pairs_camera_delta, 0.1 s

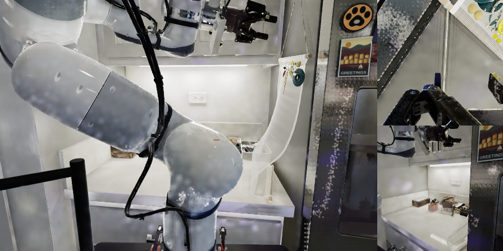R 260 -309 696, 98 22 -3, -6 39 92, 64. Camera 414, 0 -98 -21

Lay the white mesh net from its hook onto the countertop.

position x=+11 y=-18 z=-12 rotation rx=+1.5 ry=+4.6 rz=-1.6 grip=-1
